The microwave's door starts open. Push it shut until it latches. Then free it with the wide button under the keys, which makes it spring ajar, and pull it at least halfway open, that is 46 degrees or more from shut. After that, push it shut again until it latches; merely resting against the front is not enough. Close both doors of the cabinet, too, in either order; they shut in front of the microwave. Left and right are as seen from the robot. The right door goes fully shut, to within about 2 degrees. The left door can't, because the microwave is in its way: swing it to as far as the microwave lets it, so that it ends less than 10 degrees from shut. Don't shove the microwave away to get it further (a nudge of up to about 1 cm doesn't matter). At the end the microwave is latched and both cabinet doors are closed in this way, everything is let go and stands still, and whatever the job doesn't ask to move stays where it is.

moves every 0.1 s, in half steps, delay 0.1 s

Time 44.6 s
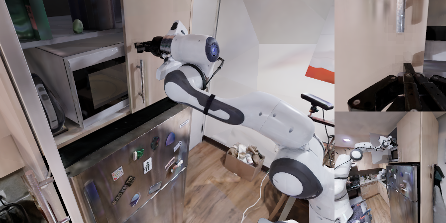C531 R465552464428514568431500427000e588605359

R492526506
R494516507
R497504503
R500496502
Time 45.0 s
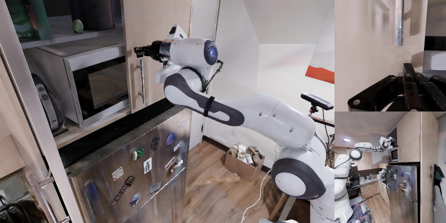C531 R464556464428516567432500427000e589604359

R500494500
R500494500
R500494500
R500494502
R500496502
R498496501
R498496501
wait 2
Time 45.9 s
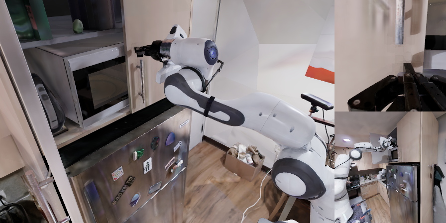C531 R465555464428516568432500427000e589604359

hold
R497502503
R497504503
R497504503
R497502503
